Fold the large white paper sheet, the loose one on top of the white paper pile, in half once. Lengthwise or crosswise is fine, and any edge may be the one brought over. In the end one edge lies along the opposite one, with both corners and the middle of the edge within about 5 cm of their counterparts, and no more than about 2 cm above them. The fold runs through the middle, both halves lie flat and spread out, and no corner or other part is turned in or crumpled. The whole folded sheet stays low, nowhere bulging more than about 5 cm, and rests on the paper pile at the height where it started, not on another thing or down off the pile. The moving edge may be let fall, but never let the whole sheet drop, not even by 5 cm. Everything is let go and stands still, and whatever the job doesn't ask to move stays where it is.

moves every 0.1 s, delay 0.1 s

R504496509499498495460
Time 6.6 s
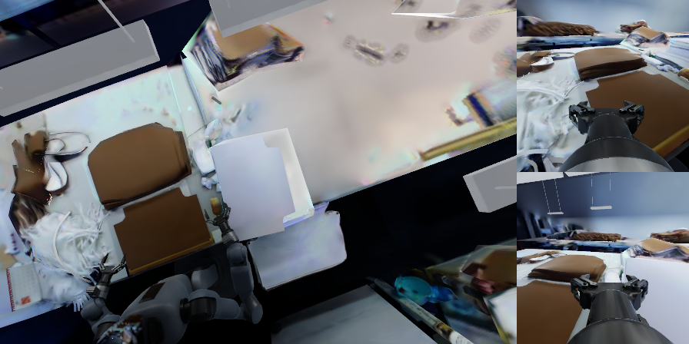C584 R433840242451528583587504550103e484849095 L284876167508562578600494495104e333843031

R507492518498496490460
R514485532498494482460e558459555
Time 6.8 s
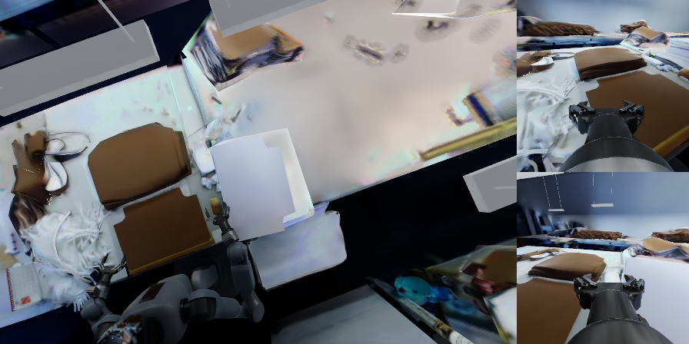C584 R434840244451531581586500551084e488847099 L284876167508562578600494495104e333843031

R517483540498492477460e571431567
R521484545497491474465
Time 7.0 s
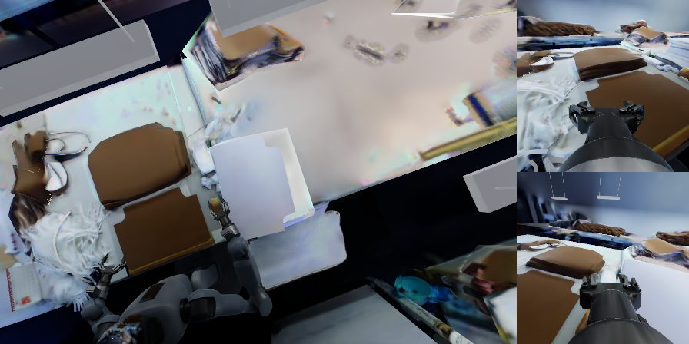C584 R436836251451539578582490556056e500838111 L284876167508562578600494495104e333843031

R522489544496491475477
R522489545496492475491
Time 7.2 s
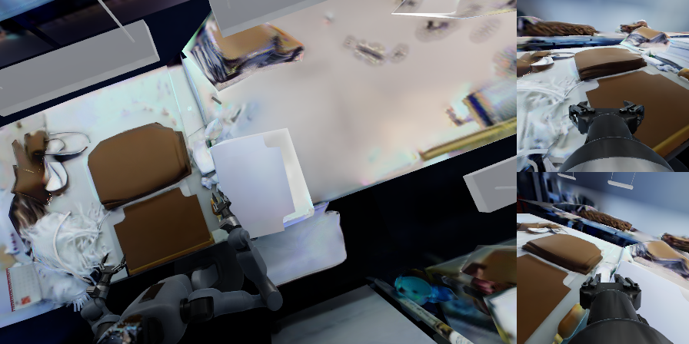C584 R439833260454550574574476562033e512821125 L284876167508562578600494495104e333843031

R523490545496492475500e513418557
R523492545497492475500
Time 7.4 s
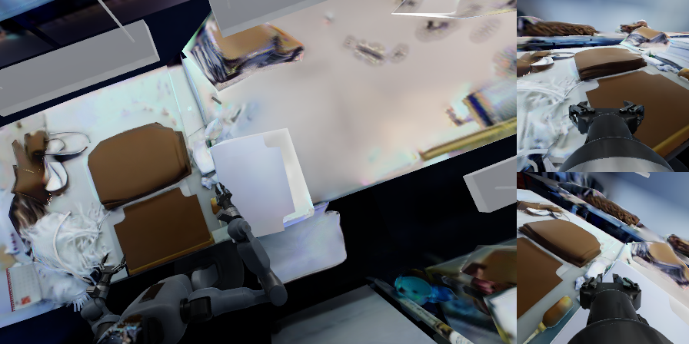C584 R443830269459560569565465568028e516805138 L284876167508562578600494495104e333843031

R523493546497493475500
R523495545496492475500
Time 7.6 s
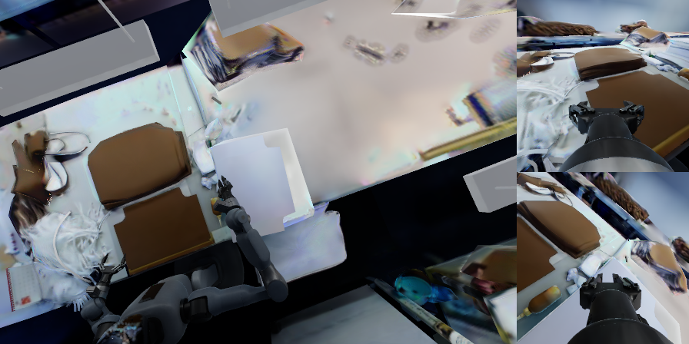C584 R447828278466568565553456573028e516789149 L284876167508562578600494495104e333843031

R523495545496492475500
R524498545496493476500
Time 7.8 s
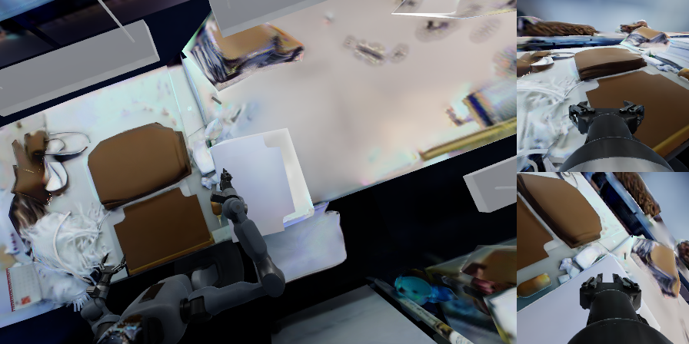C584 R450827286475575561538450577028e511775159 L284876167508562578600494495104e333843031

R524499545496493476500
R525501545497493475500
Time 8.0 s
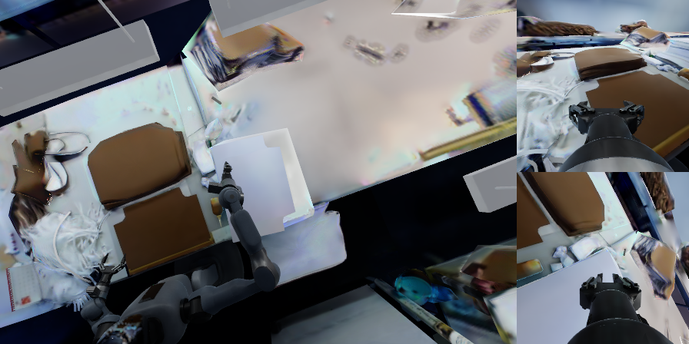C584 R453826295485580558524446581028e504764169 L284876167508562578600494495104e333843031

R524502545497492475500
R522504540496493478500
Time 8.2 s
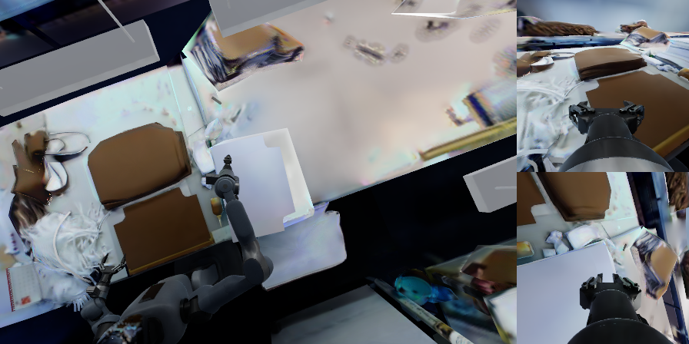C584 R457826304496583556509445583028e495756178 L284876167508562578600494495104e333843031

R520503536497495480500
R516503527498497485500
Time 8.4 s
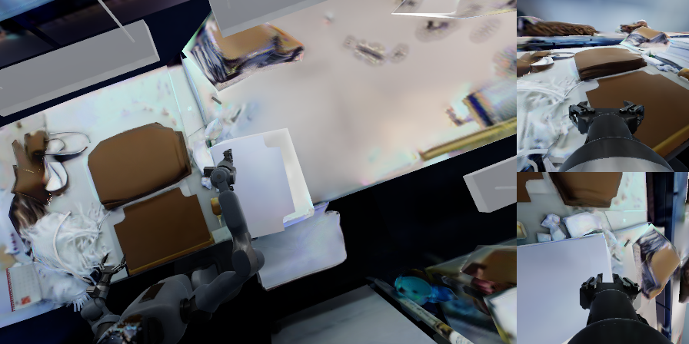C584 R460827312506584553495447585028e486752185 L284876167508562578600494495104e333843031

R512503519499497490500
R509502509500499495500
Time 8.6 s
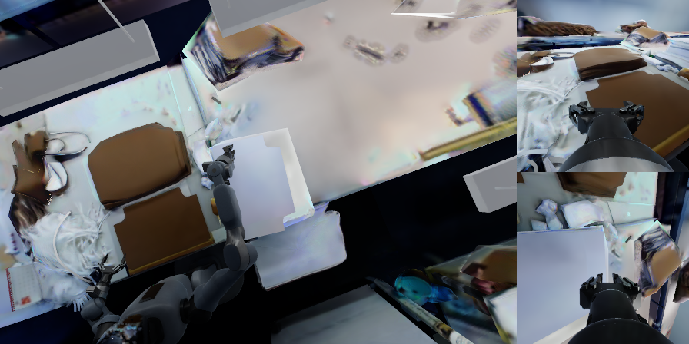C584 R462828317512584553488449585028e480751190 L284876167508562578600494495104e333843031

R504501503
hold
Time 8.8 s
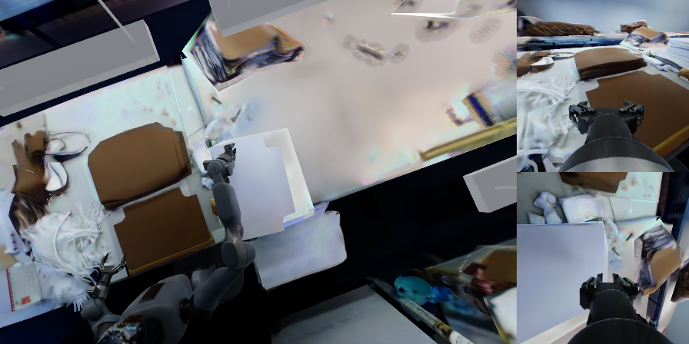C584 R464828318514584553486449585028e479751191 L284876167508562578600494495104e333843031

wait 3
R500514507
R499527513
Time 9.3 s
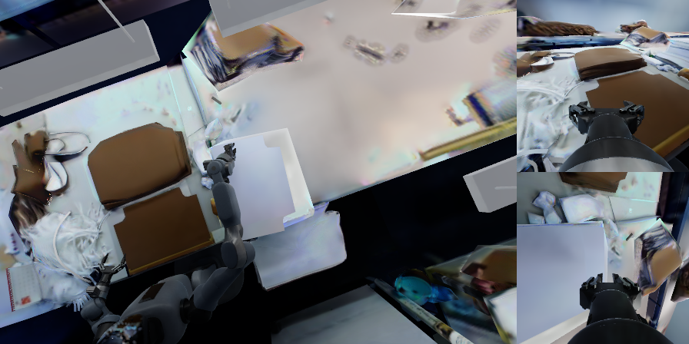C584 R464829319515584553486449585028e478751192 L284876167508562578600494495104e333843031

R499527510499499500500
R500524512
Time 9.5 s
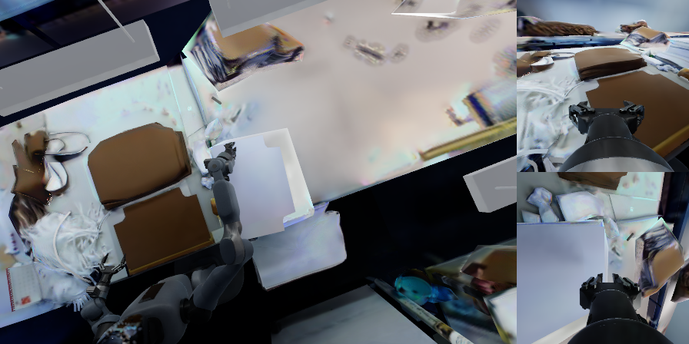C584 R464835322515584553486449585028e476754194 L284876167508562578600494495104e333843031

R500525516
R501519509
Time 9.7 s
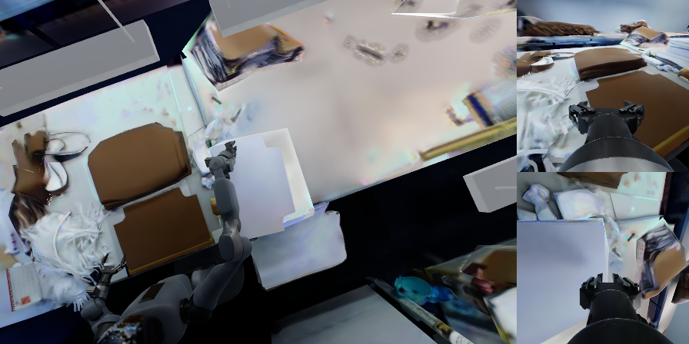C584 R464839324514584553486449585028e474757197 L284876167508562578600494495104e333843031

R502515508
R501515511500499500500
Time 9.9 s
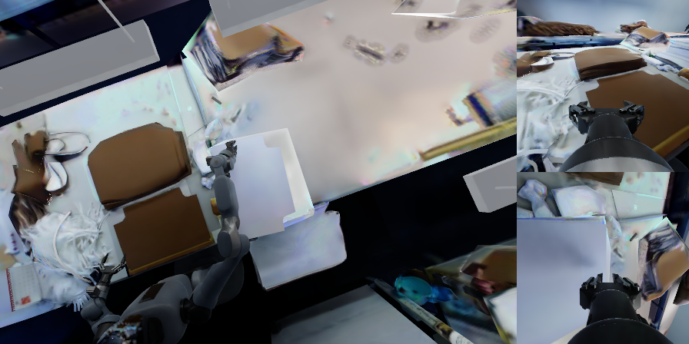C584 R464843326514584553486449585028e472759199 L284876167508562578600494495104e333843031

R501516508
R502511507
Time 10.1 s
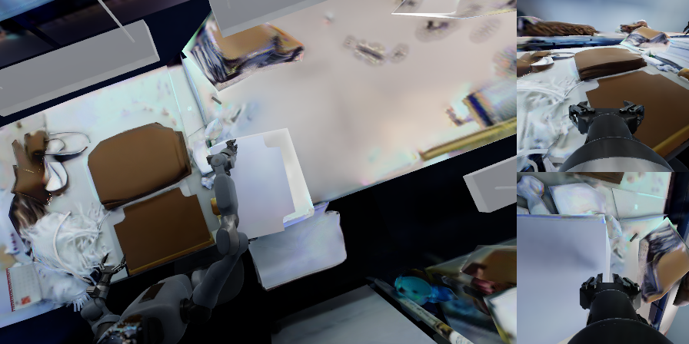C584 R464847328514584552485450585028e471761201 L284876167508562578600494495104e333843031

R501509507
R501509506
